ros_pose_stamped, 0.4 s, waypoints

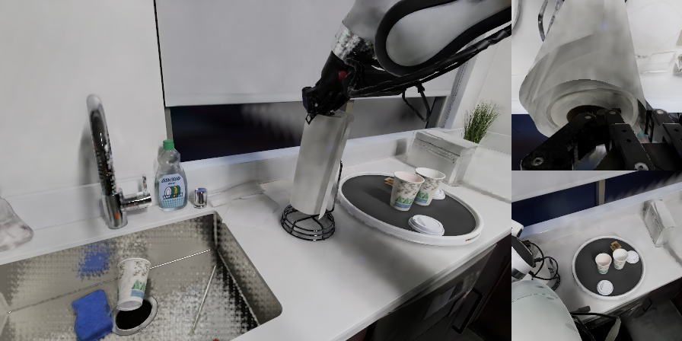R 640 190 328, 53 0 -85, -6 100 -3, 18. Camera 125 554 450, 85 -35 -40, -37 -93 5
pose: {position: {x: 0.6400, y: 0.1904, z: 0.3284}, orientation: {x: -0.033, y: 0.960, z: -0.007, w: 0.277}}
gripper: {position: 0.0183}

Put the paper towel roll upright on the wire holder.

pose: {position: {x: 0.6451, y: 0.1836, z: 0.3269}, orientation: {x: -0.026, y: 0.960, z: -0.011, w: 0.278}}
gripper: {position: 0.0004}
